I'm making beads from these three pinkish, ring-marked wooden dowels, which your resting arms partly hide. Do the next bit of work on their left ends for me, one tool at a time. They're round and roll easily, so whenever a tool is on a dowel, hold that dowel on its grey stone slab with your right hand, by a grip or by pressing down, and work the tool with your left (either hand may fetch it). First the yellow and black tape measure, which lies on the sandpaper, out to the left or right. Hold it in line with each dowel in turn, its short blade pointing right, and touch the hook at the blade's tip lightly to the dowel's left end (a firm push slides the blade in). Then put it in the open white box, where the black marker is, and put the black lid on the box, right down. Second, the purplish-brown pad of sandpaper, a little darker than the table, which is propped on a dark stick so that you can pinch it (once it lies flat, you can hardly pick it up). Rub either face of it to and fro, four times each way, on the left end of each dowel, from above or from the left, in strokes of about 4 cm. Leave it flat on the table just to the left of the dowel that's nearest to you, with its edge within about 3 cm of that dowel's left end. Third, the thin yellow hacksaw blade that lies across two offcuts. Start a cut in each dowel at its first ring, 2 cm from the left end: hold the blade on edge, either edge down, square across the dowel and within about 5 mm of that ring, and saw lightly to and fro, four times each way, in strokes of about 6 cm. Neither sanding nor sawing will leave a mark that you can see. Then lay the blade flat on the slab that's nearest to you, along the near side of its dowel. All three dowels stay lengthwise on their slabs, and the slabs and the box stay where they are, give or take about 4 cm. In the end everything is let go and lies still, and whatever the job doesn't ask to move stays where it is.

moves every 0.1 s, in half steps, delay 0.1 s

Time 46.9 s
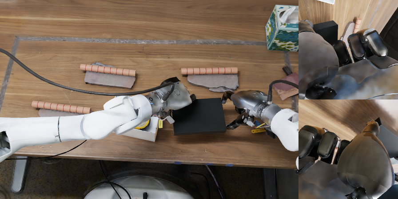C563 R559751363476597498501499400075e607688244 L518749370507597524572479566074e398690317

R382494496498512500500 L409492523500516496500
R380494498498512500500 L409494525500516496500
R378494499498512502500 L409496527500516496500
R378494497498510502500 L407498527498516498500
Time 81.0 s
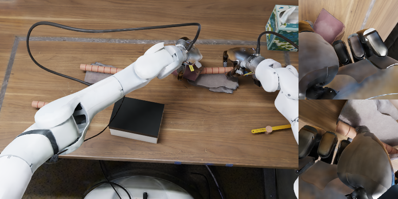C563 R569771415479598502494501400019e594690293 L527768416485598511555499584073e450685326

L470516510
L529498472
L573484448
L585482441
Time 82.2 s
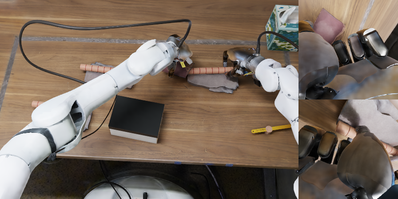C563 R569771415479598502494501400019e594690293 L528768416483598511553500585073e449685326

L521502479
L459522518
L420532542
L408536547
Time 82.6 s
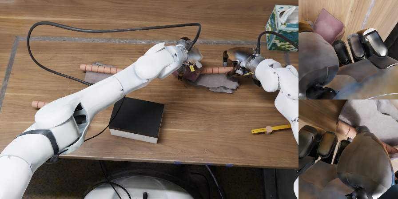C563 R569771415479598502494501400019e594690293 L527768416485598511555499584073e450685326

L468516510
L525498473
L567486450
L585482441
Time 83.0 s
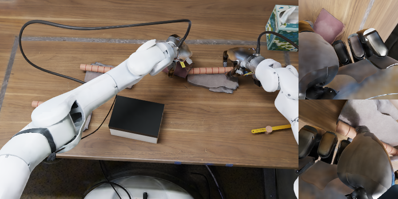C563 R569771415479598502494501400019e594690293 L528768416483598511553500585073e449685326

L521502481
L459522518
L418532544
L408536547
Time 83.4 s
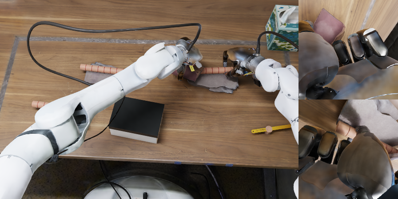C563 R569771415479598502494501400019e594690293 L527768417485598511555498584073e450685326

L468516508
L525498473
L569486448
L583482441
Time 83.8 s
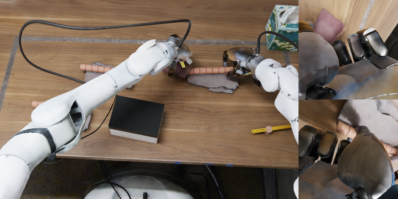C563 R569771415479598502494501400019e594690293 L528768416483598511553500585073e449685326

L533498474
L486512503
L461500518
L457480520
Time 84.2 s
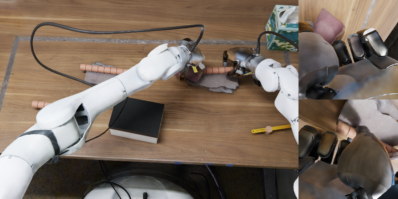C563 R569771415479598502494501400019e594690293 L530767413484598510554500584073e450685326

L481480511
L502486504
L502498498
hold
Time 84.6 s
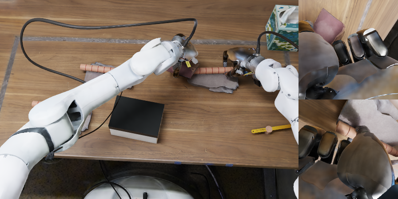C563 R569771415479598502494501400019e594690293 L527764415483598510554500584073e447685327

hold
hold
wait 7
R500504498498500500533 L484490499500498500490
R498504498498500500533 L468478500500496500490
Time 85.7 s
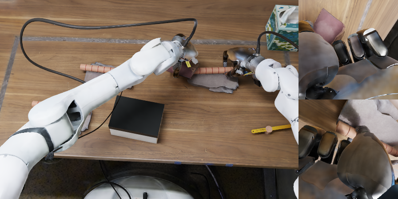C563 R569771415479598502494500400030e594690293 L526764415483598510553501585073e443686327

R488474499500500500516 L440480505500492498490
R480442503 L424486504502488498490
R428442506502502500500 L410494503502486500490
R384458504502506500500 L414494499500488498490
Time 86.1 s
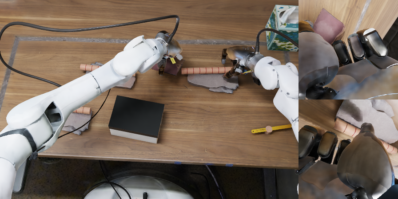C563 R565765415480598501491500400045e594691292 L509761416482598509546501589073e430689327

R352476496 L414494501500490498490
R358482498500502502500 L410494503500488498490
R366488499500506502500 L412496501500488498490
R364488499502506502500 L412496501502488500490
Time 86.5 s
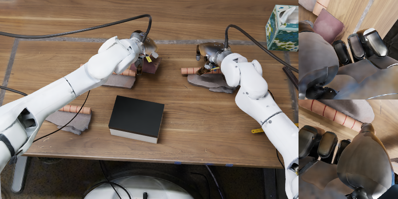C563 R537763415480598502487500401045e587696295 L490761417482598507538501593073e415691324

R366488497502504502500 L410498503502488500490
R366490497500504502500 L410498503500488498490
R370494499500506500500 L408498505500486498490
R370496501 L408496507502486500490
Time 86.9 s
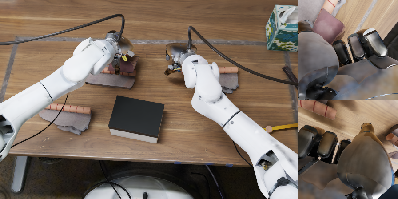C563 R509761414480598504483500401045e573701301 L470761417481598505529501596073e403691319

R374504499500506500500 L410498505502488500490
R376506501500508500500 L408500505500488500490
R398516500 L406500505500486500490
R420520502498504500500 L406500505502486498490
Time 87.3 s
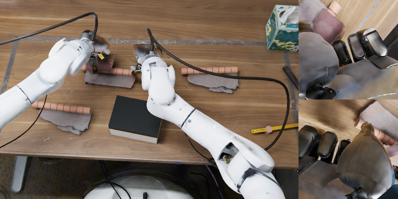C563 R483763413479598505481500402045e555704307 L450761418480598503519501598073e393690314

R464532504 L420502504502488498490
R488538505 L434504506500490500490
R506536504 L464510504
R502528500 L478518503
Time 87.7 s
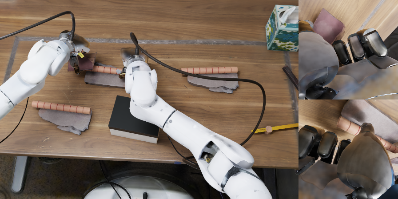C563 R478770414480598504479500402045e546704308 L437762419481598502513500599073e388689311

R502510502 L490514501
L496506500
R500496502
R500496504
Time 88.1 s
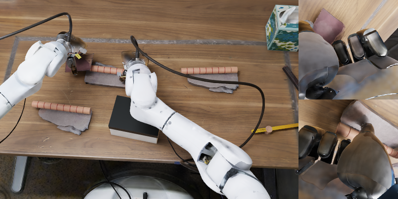C563 R478771414480598504478500402045e546705307 L436764419481598502513500599073e387689310

R500496504
R500496502
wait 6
R498498500500500500463 L500504500
R498498500500500500463 L502510500
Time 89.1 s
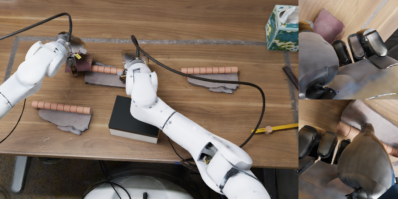C563 R478771414479598504478500402024e546705307 L436764419481598502513500599073e388689310

R498498500500500500488 L502512500
R498498498502500500494 L502514498
R498500498502500500494 L504512496
R498504498500500500494 L506512496
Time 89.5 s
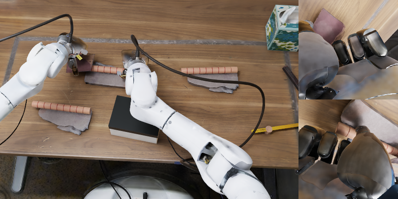C563 R478770414479598505478500402019e546705307 L436766419481598502513500599073e389690311

R500506498500500498504 L518512495
L528512494
L536506492
L538498490
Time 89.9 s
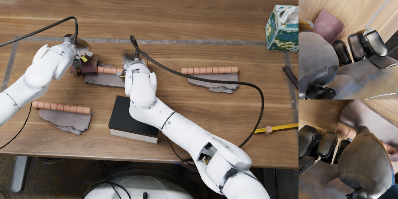C563 R478771414480598505478500402019e545705307 L440767419480598503512499599073e390691311

L500508494
L454520500
L418530504
L404534503
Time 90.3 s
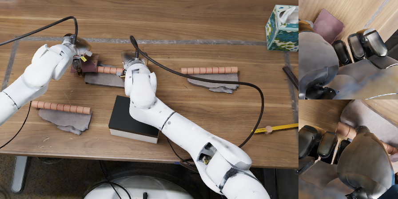C563 R478771414480598505478500402019e545705307 L435768420482598504514499599073e389690311

L474514493
L541498486
L589486483
L599482481
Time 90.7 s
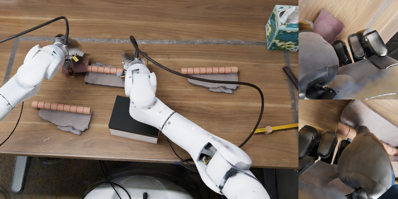C563 R478771414480598505478500402019e545705307 L436768420480598503511499599073e389690310

L527500489
L460518498
L416530503
L406534503
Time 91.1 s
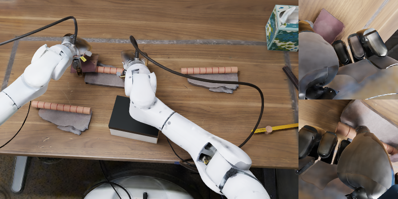C563 R478771414480598505478500402019e545705307 L435768420482598504513499599073e389690311

L476514495
L539498486
L589486481
L601482481
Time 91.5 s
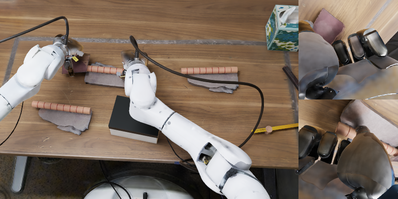C563 R478771414480598505478500402019e545705307 L436768420480598503511499599073e388690310

L530500490
L460518498
L414530503
L404534503
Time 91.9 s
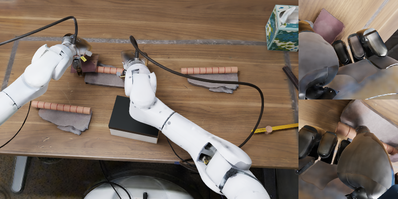C563 R478771414480598505478500402019e545705307 L435768420482598504513499599073e389690311

L476516495
L541498486
L589486481
L601482481
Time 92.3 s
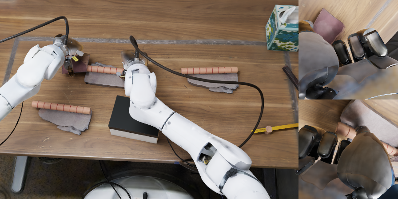C563 R478771414480598505478500402019e545705307 L436768420480598503511499599073e388690310

L529500488
L460518498
L414530503
L404534503
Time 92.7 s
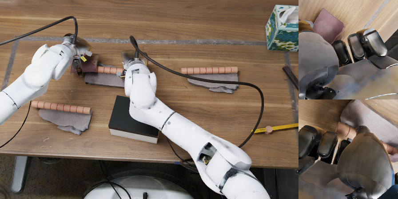C563 R478771414480598505478500402019e545705307 L435768420482598504513499599073e389690311

L476516493
L541498486
L589486481
L601482481e533522510
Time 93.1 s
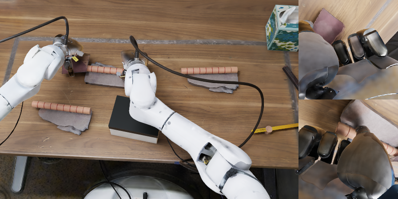C563 R478771414480598505478500402019e545705307 L436768420480598503511499599073e389690310

L545496488e514514501
L490510495
L458500498
L456482498
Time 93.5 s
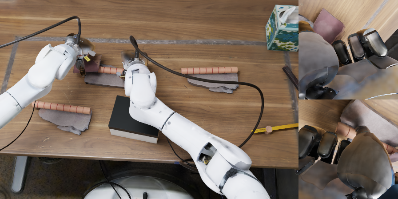C563 R478771414480598505478500402019e545705307 L439766419481598503513500599073e390691311

L478480499
L498486502
L504496500
hold
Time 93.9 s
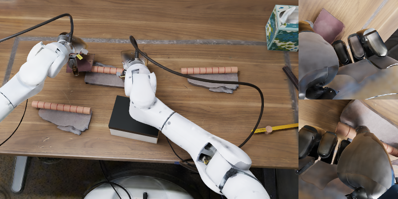C563 R478771414480598505478500402019e545705307 L436764419481598502512500599073e388690310

hold
R500500502500500500533 L489492487
R500500502500500500533 L475486475
R498468498500500500515 L454488458500496500490
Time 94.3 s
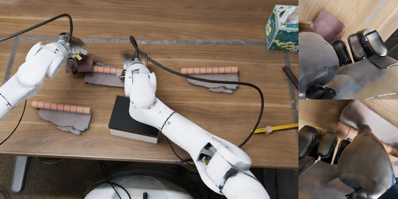C563 R478771414480598505478500402044e545705308 L434763417481598502513500599073e385689307

R494434494 L445494445
R452432463 L443498437500496500490
R414450427 L445496439
R390482396 L447496439500496500490
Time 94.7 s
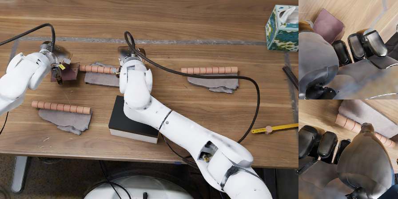C563 R470760407480598505477501403045e543704308 L422762405481598502509500600073e374684297

R394498394 L443496441
R398508395 L443498439500498500490
R398514397 L443498439500496500490
R419524414 L443500439
